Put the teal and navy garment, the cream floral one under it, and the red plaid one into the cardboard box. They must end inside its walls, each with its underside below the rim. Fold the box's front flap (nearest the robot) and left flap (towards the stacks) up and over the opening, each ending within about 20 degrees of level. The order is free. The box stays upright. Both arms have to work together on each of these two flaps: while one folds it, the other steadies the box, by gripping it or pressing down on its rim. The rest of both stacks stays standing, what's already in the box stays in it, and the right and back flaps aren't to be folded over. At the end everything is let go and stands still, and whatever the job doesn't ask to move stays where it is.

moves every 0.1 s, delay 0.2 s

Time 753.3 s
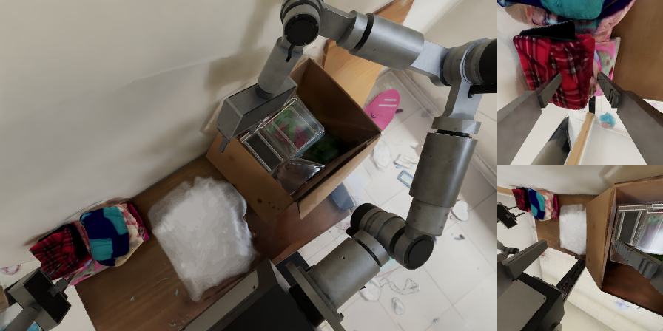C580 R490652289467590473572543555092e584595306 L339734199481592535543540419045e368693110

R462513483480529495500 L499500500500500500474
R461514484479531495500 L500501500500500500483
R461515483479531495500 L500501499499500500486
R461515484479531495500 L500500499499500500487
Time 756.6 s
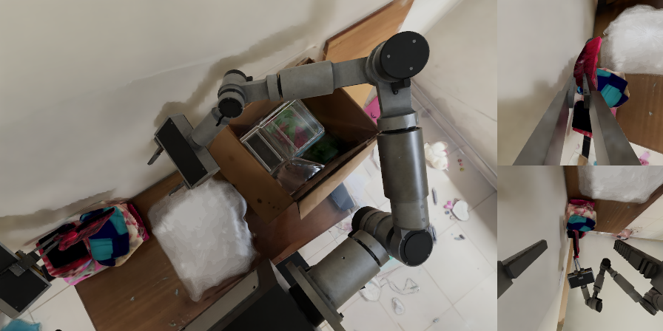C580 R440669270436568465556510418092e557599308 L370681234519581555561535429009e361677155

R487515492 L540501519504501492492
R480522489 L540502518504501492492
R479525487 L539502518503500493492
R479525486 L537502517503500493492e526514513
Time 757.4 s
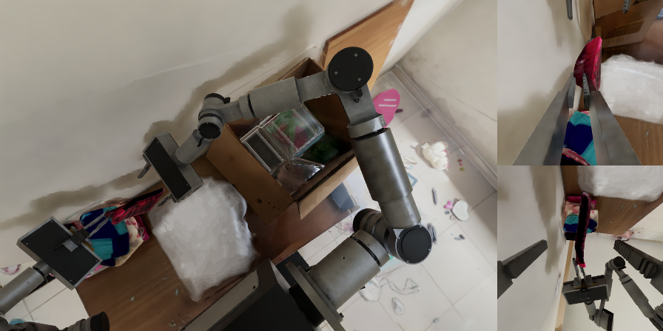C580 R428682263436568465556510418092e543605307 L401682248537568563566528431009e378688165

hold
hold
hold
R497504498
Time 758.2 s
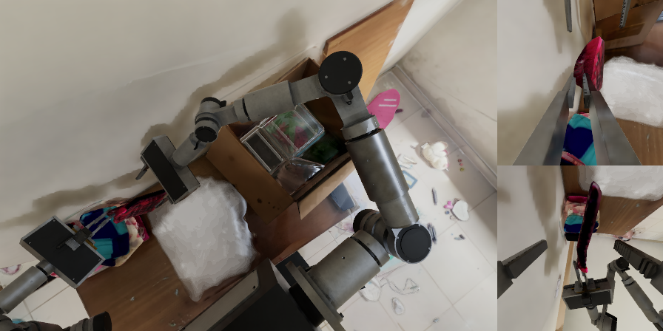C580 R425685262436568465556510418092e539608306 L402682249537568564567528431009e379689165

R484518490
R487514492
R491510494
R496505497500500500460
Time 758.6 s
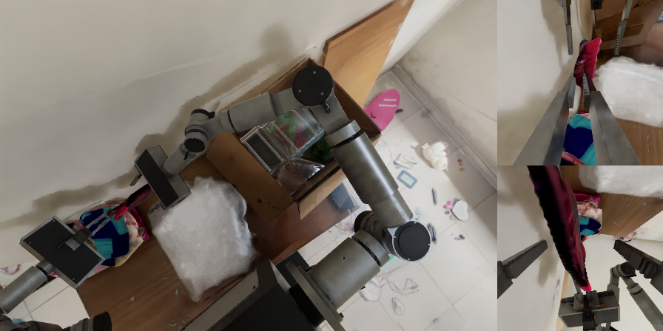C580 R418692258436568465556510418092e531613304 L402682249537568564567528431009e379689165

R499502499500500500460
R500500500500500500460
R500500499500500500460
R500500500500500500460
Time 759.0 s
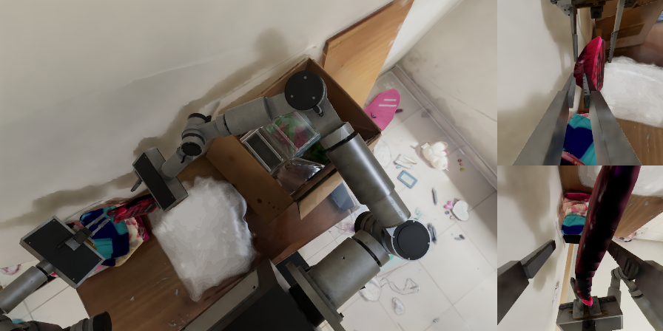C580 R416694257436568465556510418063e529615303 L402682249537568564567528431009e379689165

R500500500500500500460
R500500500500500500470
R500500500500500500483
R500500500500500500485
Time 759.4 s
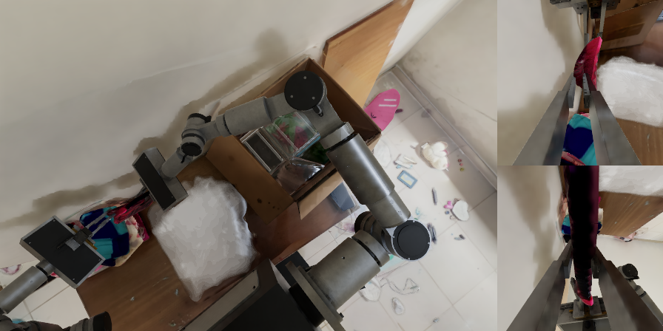C580 R416694257435568465556510418016e529615303 L403682249537568564566528431009e379689165

R500500500500500500485
R500500500500500500485
hold
hold
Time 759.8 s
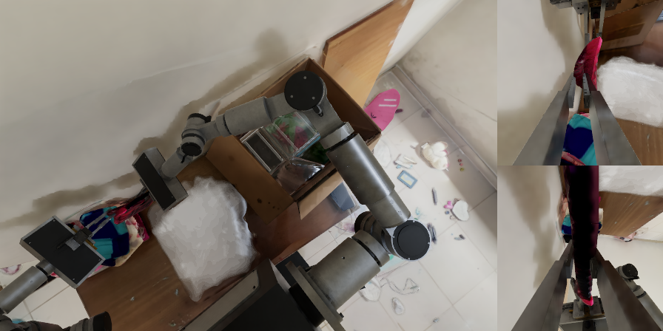C580 R416694257435568465556510418015e529615303 L403682249537568564567528431009e379689165

hold
hold
L500500500500500500517
L500500500500500500517
L500500500500501501511
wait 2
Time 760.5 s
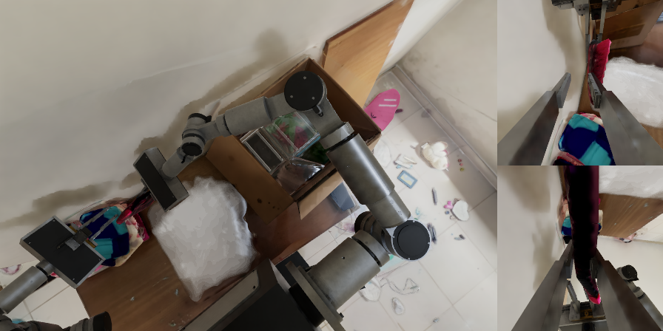C580 R416695257436568465556510418015e529615303 L403682249537568564567528431025e379689165

hold
R504494502 L497500498
R508489503 L495501496
R518476508 L488503493499500502510
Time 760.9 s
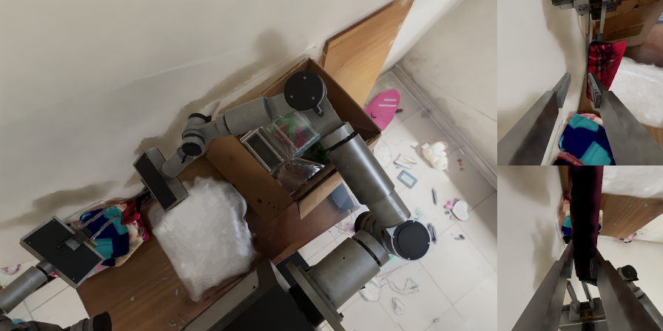C580 R417695257436568465556510418015e530614303 L402682249537568564567528431025e379689165

R526464511 L482505489498500503510
R535455515500499501490 L477507484497500504514
R541450517 L474509481497500504511
R546451517507490511490 L479512481497501505510
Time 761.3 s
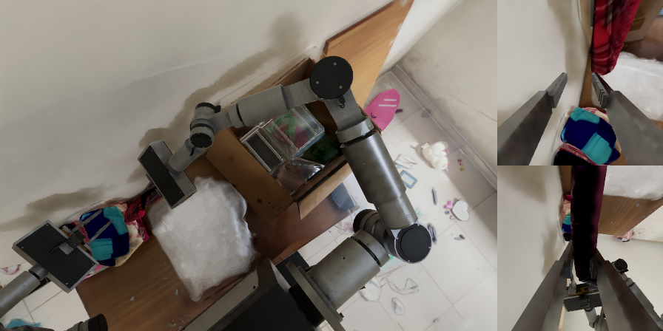C580 R426683260436568464557510418015e540607306 L397684245535570562566529431038e376688162

R549454517513480521490 L485513481496502506505
R553457519513479523490 L489521474492504508500
R554460518513479523490 L492528469489506510500
R556460519514480523490 L494533464488507512500
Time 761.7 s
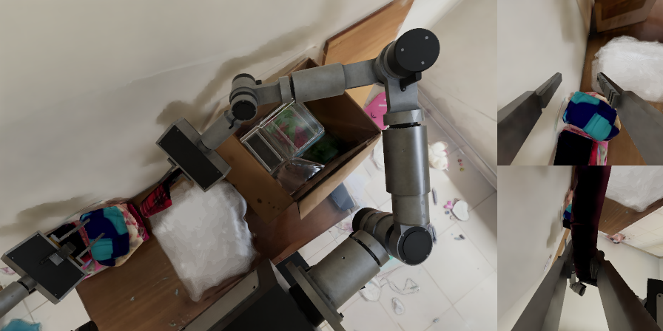C580 R446662266431560459568533435015e568606311 L388689237530576557562530428050e371688156

R557465518515480522490 L495535462487507512500
R556467519520481523490 L496537462486508512505
R555470519523484524490 L495536462487508512505
R556473521524484524490 L495535462488507512500
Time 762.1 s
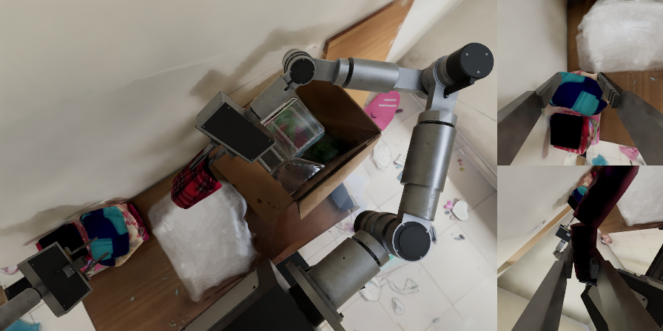C580 R471646273428546449565570471015e596619310 L386703221521590539549525416051e368689150

R556477522524484523490 L496533465488507511500
R553486523518488516490 L497526472490506509500
R550494525513492509490 L498520478492504507500
R553503529509496500490 L498514485495503505500
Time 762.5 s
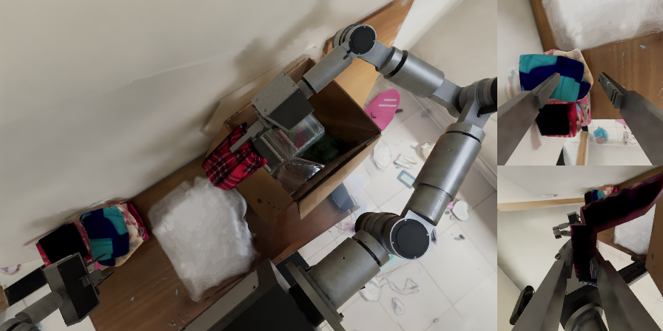C580 R494635282426540446539591514015e614623302 L384718206507598521536517408055e367691143

R558509534506500494490 L499509490497502503500
R550511531505500494490 L500504496
R543512527505500494490
R529509519503501496490
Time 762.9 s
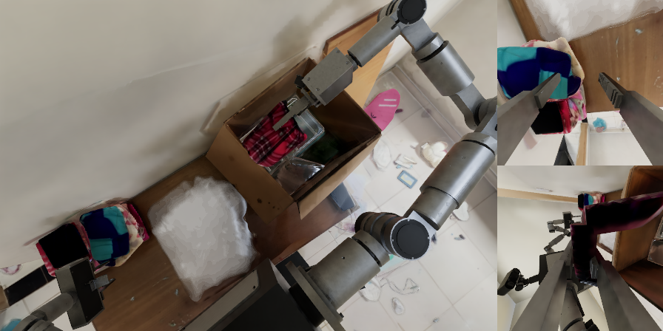C580 R518637295429547447538588528015e623624295 L383723200502599514531513406055e367692141

R517505511501500498490
R508502505
hold
hold
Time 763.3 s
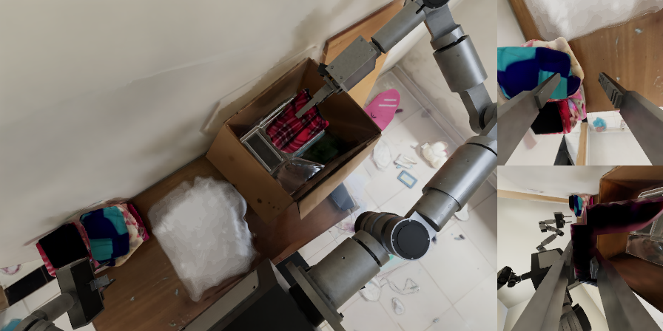C580 R529640302432553450543585531015e625624294 L383723200502599514531513406055e367692141

hold
R499506504501500499490
R499512508
R497526517501500498490
R495538525502500497490
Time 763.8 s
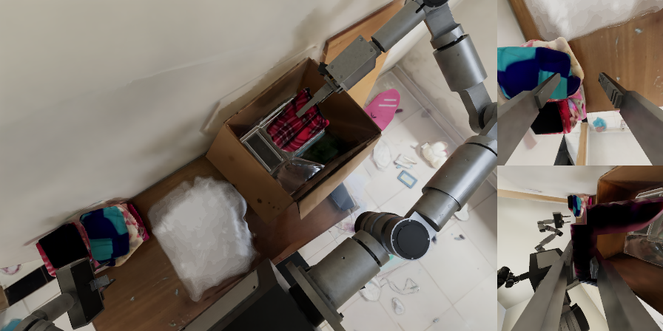C580 R529641303432554450543584532015e625624294 L383723200502599514531513406055e367692141

R493548519505500493490
R492555512507500490490
R491557506507500489490
R490557502508500489490
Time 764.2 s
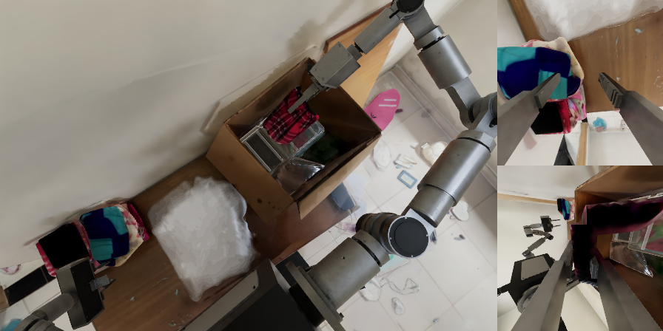C580 R527659312436562454550579537015e621625297 L383723200502599514531513406055e367692141

R493549500507500492490
R495539501504500494490
R497533501502500497490
R499529499
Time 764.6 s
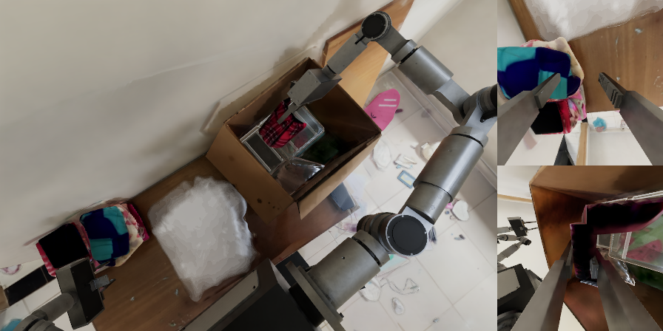C580 R523681313446574461560567544015e619626299 L383723200502599514531513406055e367692141

R501523499
R500518500
R500509500
hold
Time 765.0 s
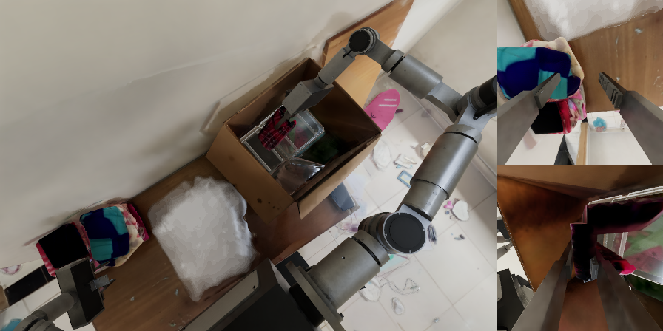C580 R522693313447576461561566545015e618628300 L383723200502599514531513406055e367692141

hold
hold
R500500500500500500528 L499505502504500502500
R500500500500500500528 L498510504508500505500
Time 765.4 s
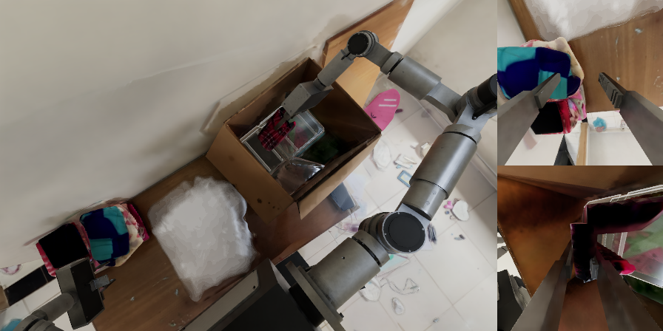C580 R523694313447576461561566545015e618628300 L383723200502599514531513406055e368692139

R500500500500500500521 L497519507515499509500
R500500500500500500508 L496525509520499511500
R500503500501500498500 L497523507512499507500
R500505500502500497500 L498522503
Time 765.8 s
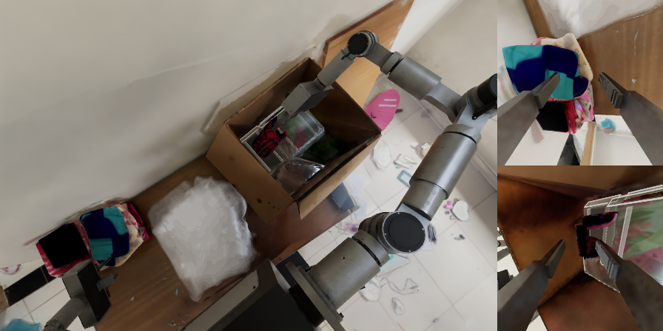C580 R522694313447575461561566545042e618628300 L382727203494596527530528409055e370696131

R501509501505500494514 L499515505
R501514501507500491514 L498511504
R503509502506499492512 L499507502500500500460
R504501503504500494506 L500502500500500500460
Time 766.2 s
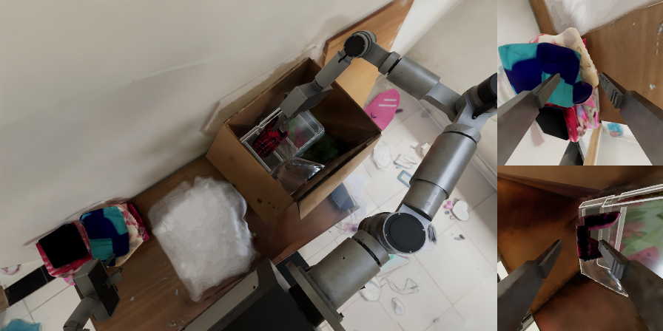C580 R523697314452581466565559548053e617628301 L381736206488592537528539412055e374699119

R508486507502500497500 L500500500500500500460
R513473510 L500500500500500500468
R512465508500500501500 L500500500500500500480
R510461505499500502500 L500500500500500500491
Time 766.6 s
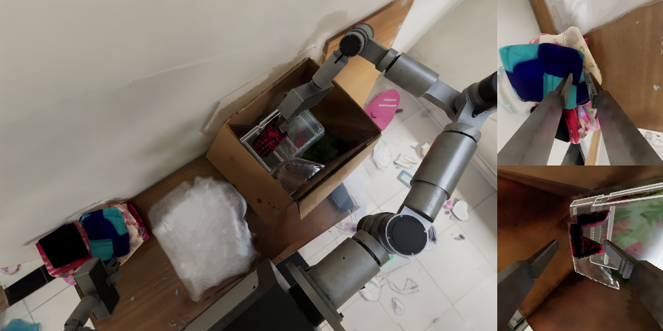C580 R526695315459586469569551551061e616626301 L381737206488592538528540412015e374700119

R505451497497500505512 L500500500500500500492
R501443489495500507512 L500500500500500500492
R499439487494500508514
R498436485494500509510
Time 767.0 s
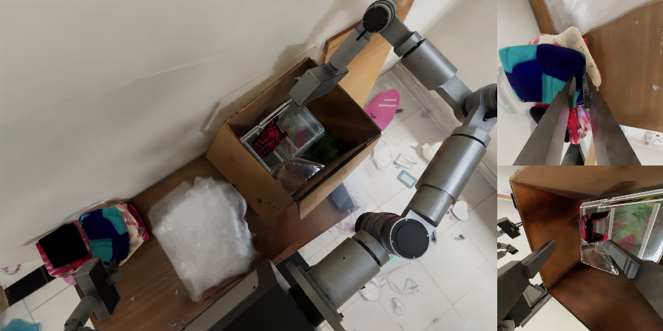C580 R529676315455582466566557549071e618623300 L381737206488592538528539412009e374700119

R498444487495500508511
R498454489496500506507
R499470493497500504505
R499482496498500502500
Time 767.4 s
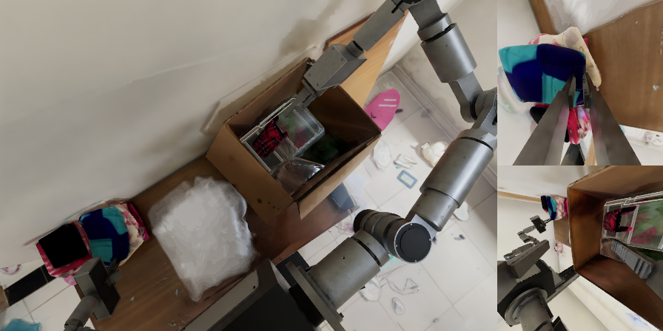C580 R528651310445573460559568544087e618621299 L381737206488592538528539412009e374700119

R499492498
R500498499 Le496497498
Le496497498
hold
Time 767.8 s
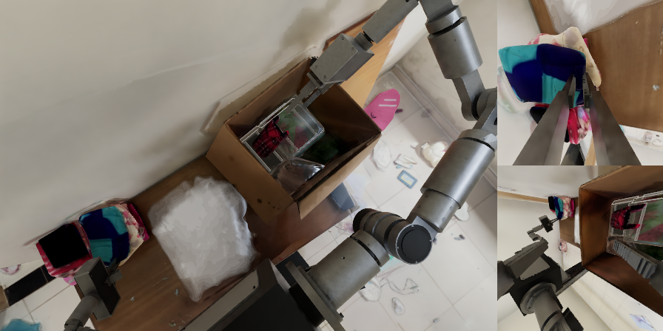C580 R528644308443571458557571542091e618620299 L381737206488592538528540412009e374700119

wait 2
R494501497498503499500 L500494502500500498492
R488502494496506498500 L499487504
R476505487491511495500 L498473508499501495492
R465507480486517492500 L497460513499501492492
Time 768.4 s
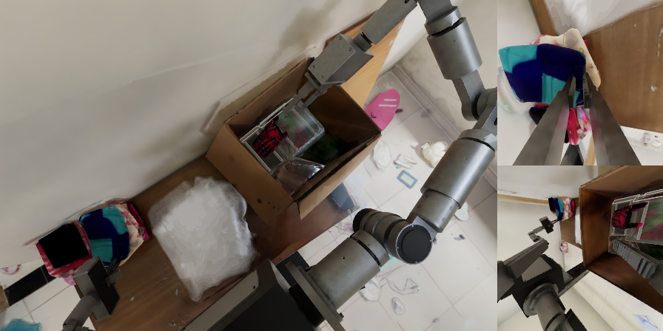C580 R526644307442570459559571538091e617620299 L381736206489592537529538412009e372698121

R453510474482522490500 L496448521502500492492
R446511471479525488500 L493440527504498493492
R443511469479526488500 L491438535510496496492
R442512469479527488500 L491441540514495498492
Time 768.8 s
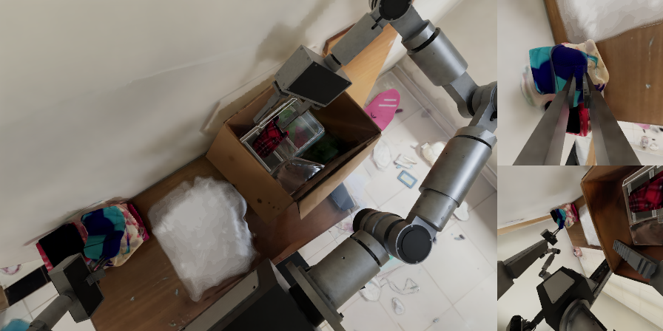C580 R512647300440569459573568507091e615619300 L379721211498593536532535412009e366692132

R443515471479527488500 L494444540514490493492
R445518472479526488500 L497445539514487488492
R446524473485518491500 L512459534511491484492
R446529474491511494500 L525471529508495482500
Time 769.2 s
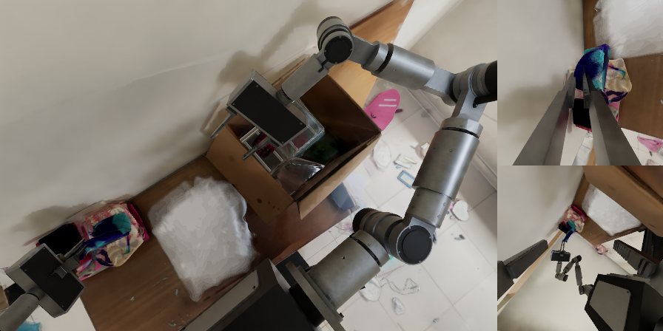C580 R484653286435566463574543449091e602615307 L376693229502584554547547425007e363684148

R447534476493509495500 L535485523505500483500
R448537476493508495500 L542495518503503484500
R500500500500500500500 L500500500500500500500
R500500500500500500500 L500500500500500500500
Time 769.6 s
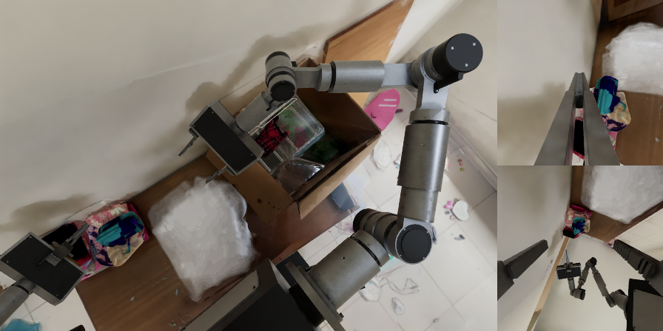C580 R461666275435567465566527429091e583612313 L388682241519575563562540433000e367683158

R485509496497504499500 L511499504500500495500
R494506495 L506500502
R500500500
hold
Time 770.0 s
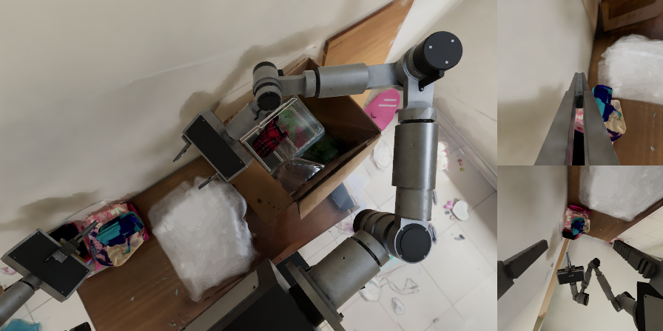C580 R458670273435567464565524428091e577612314 L391682242523574563563538432000e369684159

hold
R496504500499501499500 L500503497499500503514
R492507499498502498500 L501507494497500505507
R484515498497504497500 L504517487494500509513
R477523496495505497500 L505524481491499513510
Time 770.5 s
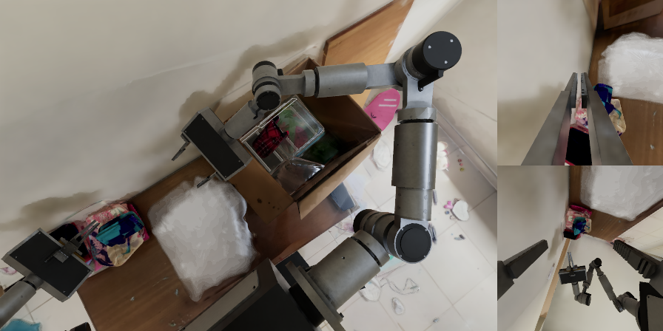C580 R457670274435567465564523427091e576613314 L391684241521576562563538432007e369684159

R474525496494505496500 L505530476488498517524
R474525496494506496500 L508534473486499519518
R482517497496505497500 L507533475487499519525
R490510497498502498500 L506531477488500518517
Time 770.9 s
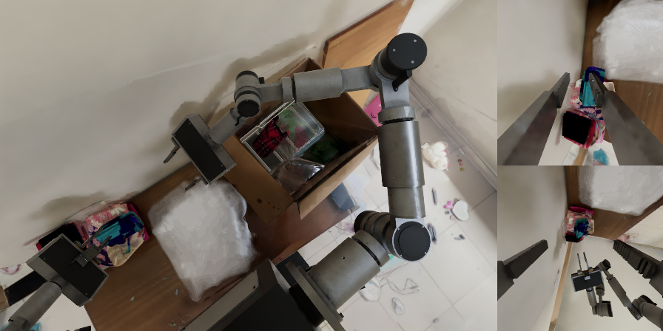C580 R447679273435568465559514420091e566615315 L393695232502587549555540427031e370684161

R495505498 L504530485491500512513
L501528494495500507506e517518497
L497533502498500503500e516524486
L495538508
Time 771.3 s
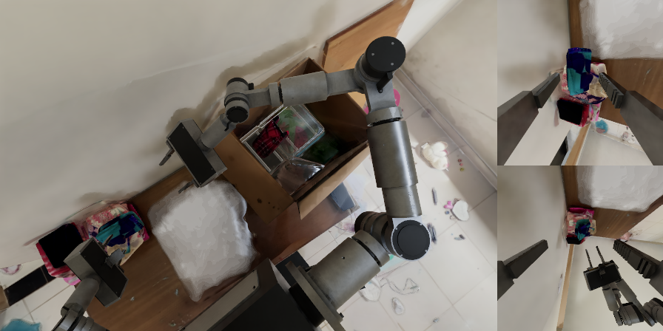C580 R443683272436568465556510418091e560617315 L395708224481591536547540422056e373686164

L494532507
L496524507e513516488
L496518506e518517492
L498514504
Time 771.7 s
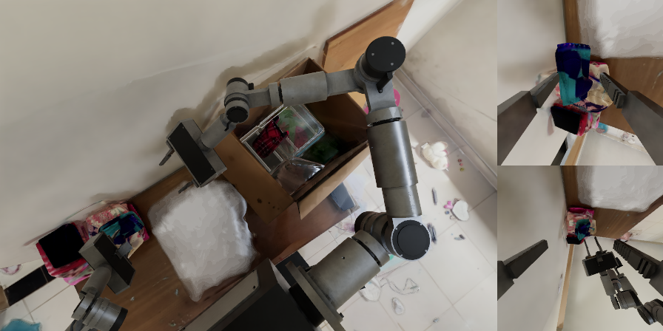C580 R443683272436568465556510418091e560617315 L393722227480592535547540421058e377693157

L499507502500500500460
L500502500499500500460
L500500500500500500460
L500500501500500500466
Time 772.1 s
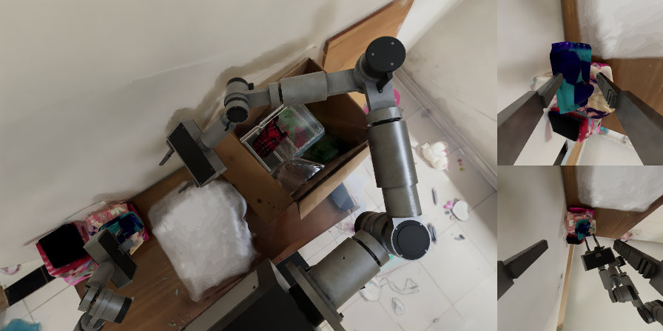C580 R443683272436568465556510418091e560617315 L392726228480592535547540421041e381697154

L500500500500500500479
L500500500500500500491
L500500500500500500492
L500500500500500500492
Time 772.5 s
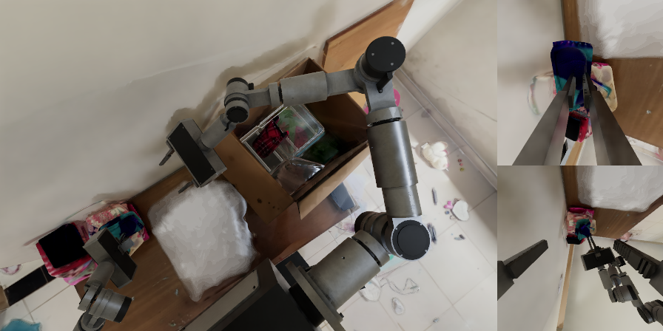C580 R443683272436568465556510418091e560617315 L392726229480592535547540421009e381697154

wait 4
L499494501
L499488503501501499492
R499501500 L497475506502501496492
R498502499 L495464508502501494492e504491520
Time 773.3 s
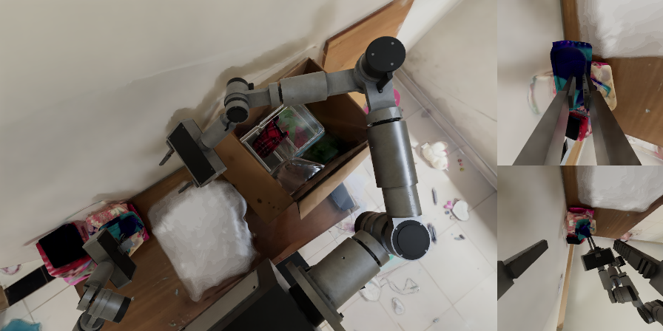C580 R443683272436568465556510418091e560617315 L392725229480592534547539421009e380696156

R498503498 L494456513504501494492e503487525
R497503498 L494453515505501493492
R496504498 L495452517507502494492
R496505498 L494452519508502494492
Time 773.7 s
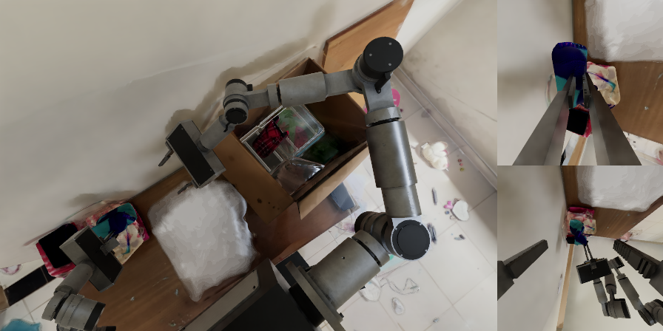C580 R442684272436568465556510418091e559617314 L389710233489592538550538422009e380692163

R496506498 L502455523510501490492
R496505498 L512458526512501487492
R496504498 L524470525512501482492
R497504498 L533481523512500479492
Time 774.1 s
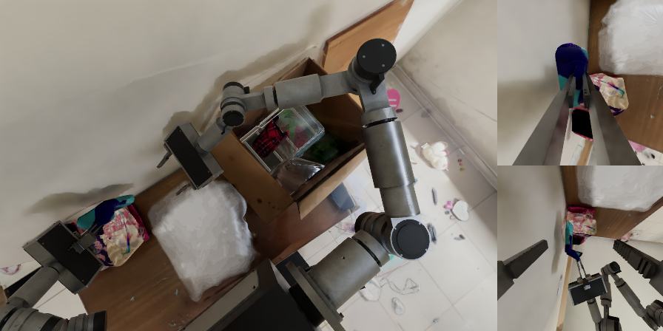C580 R440686271436568465556510418091e557618314 L389690241501586550553542427009e380684172

R498504498 L535490519509501479492
R498503498 L535496516506503479492
R498501499 L526498511503502485492
R499501500 L516499507502501490492
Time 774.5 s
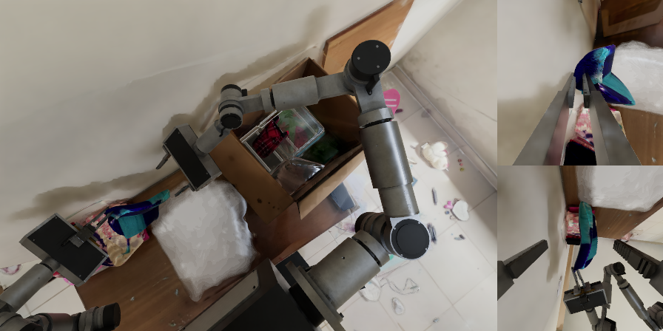C580 R439687270436568465556510418091e556619314 L403682251527573563564536431009e387687174

L507500504501501495492
L502501501
hold
hold
